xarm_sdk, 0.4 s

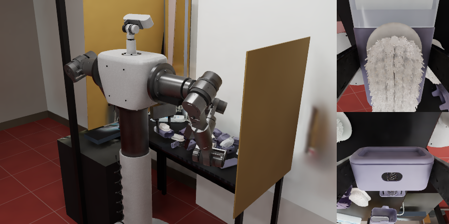R 365 -79 67, 3 38 -92, -100 7 0, 74. L 424 180 73, 1 -1 -100, 95 -31 1, 74. Camera -1029 -1089 894, 72 61 -34, 65 -76 0
right.set_servo_cartesian([365.0, -78.8, 67.4, -179.9, 22.5, -94.2])
right.set_gripper_position(670)
left.set_servo_cartesian([423.7, 179.7, 73.3, 179.3, 0.5, 72.1])
left.set_gripper_position(672)

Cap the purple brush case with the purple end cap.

right.set_servo_cartesian([360.1, -83.4, 66.4, -179.9, 22.5, -97.1])
right.set_gripper_position(304)
left.set_servo_cartesian([402.3, 150.6, 45.3, 179.5, 0.9, 81.3])
left.set_gripper_position(299)
